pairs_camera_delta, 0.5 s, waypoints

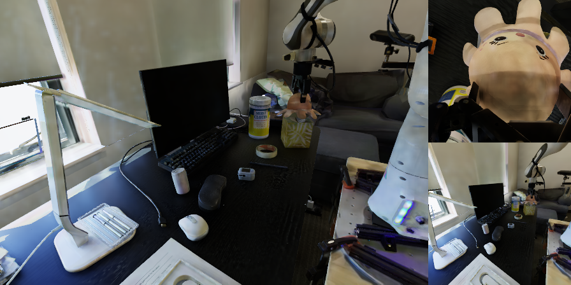R 388 -193 992, 5 91 41, 3 41 -91, 84. Camera 482, -4 -90 -43

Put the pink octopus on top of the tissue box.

position x=+0 y=+5 z=+8 rotation rx=+0.5 ry=+0.0 rz=+1.0 grip=-40
